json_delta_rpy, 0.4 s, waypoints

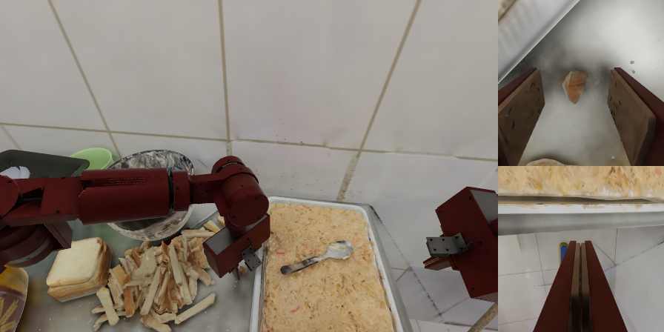R 478 -338 158, 17 7 -98, 98 -14 16, 0. L 535 10 24, -7 -7 -99, -67 74 0, 36. Base. Camera 271 -2 570, 75 0 -66, 0 -100 0

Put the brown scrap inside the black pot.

{"right": {"rotation": {"roll": 0.0, "pitch": 0.0, "yaw": -0.1}}, "left": {"position": {"x": -0.2, "y": 0.3, "z": -10.5}, "rotation": {"roll": 0.0, "pitch": 0.0, "yaw": 0.1}}, "base": {"forward": -0.1, "left": 0.1, "turn_left": 0.0}}
